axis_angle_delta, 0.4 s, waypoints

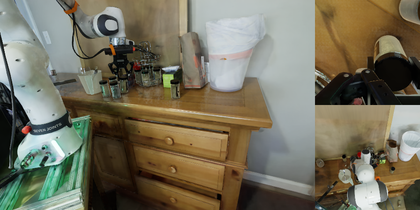R 304 307 82, -6 -1 -100, -98 20 6, 45. Camera 228 -595 325, 25 86 -44, 94 -32 -10

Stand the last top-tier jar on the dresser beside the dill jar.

position: -0.1 0.1 -0.4; rotation: -0.04 0.97 0.24 0.2; gripper: 3.3
